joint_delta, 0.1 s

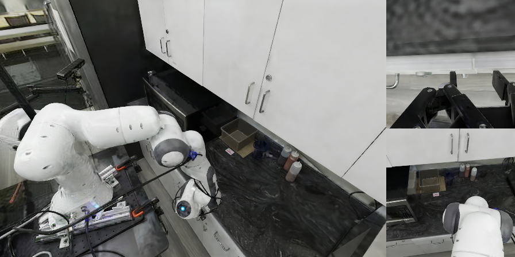R joints -15 91 0 -87 131 152 31, 441 -92 -78, 42 24 -88, 9 -97 -23, 51. Camera 144 -528 1036, 38 64 -67, 85 -52 -1

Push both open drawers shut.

R516510507543508527519499
